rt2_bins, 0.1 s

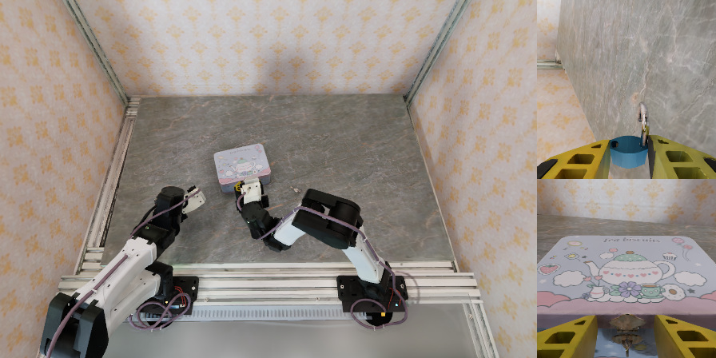R 314 67 72, 96 25 -15, 26 -97 1, 34. L 260 294 89, 78 20 -59, -49 -38 -78, 23. Camera -169 3 955, 49 -1 -87, -1 -100 0

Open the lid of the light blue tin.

0 128 128 128 128 128 128 176 128 128 128 128 128 128 223
